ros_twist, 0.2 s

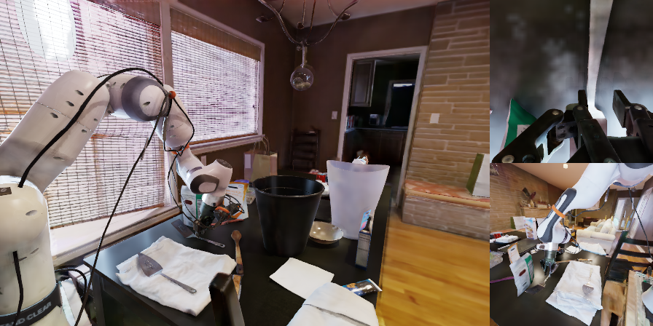R 560 190 33, -12 33 -94, -96 -29 3, 33. Camera 19 -610 556, 69 69 -21, 71 -71 1

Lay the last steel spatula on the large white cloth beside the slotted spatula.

twist: {linear: {x: -0.003, y: 0.008, z: -0.024}, angular: {x: 0.01, y: 0.01, z: 0.00}}
gripper: {position: 0.033}
